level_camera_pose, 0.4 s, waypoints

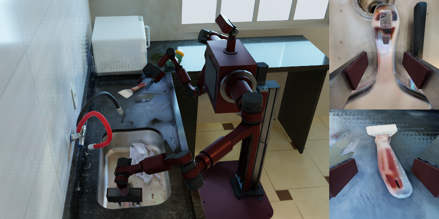R -145 1172 2011, -64 61 -46, -58 0 82, 89. L -185 1331 1135, -1 93 37, 100 1 1, 58. Camera 1351, 0 56 83, 100 0 0
R464793753436561454442500582089 L454833534499593537600501501058

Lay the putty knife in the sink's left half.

R464794753436562455442500582025 L454833534499593537600501501057
